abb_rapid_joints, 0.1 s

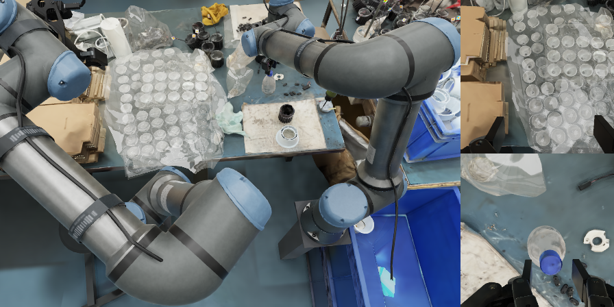R joints -69 -112 -95 -63 90 -29, 616 -208 125, 0 0 -100, 76 -65 0, 42. L joints -44 -53 -110 -85 70 41, 373 363 430, 49 0 -87, 0 -100 0, 88. Camera -194 24 961, 46 -3 -89, -9 -100 -1
T_ROB_R: MoveAbsJ [-68.8,-112.0,-94.7,-63.1,90.5,-29.0], vmax, fine, tool0;
T_ROB_R: g_MoveTo 41.9;
T_ROB_L: MoveAbsJ [-44.5,-53.0,-110.2,-85.2,69.5,40.5], vmax, fine, tool0;
T_ROB_L: g_MoveTo 87.6;

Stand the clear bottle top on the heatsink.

T_ROB_R: MoveAbsJ [-68.8,-113.0,-95.3,-61.8,90.6,-29.0], vmax, fine, tool0;
T_ROB_R: g_MoveTo 42.2;
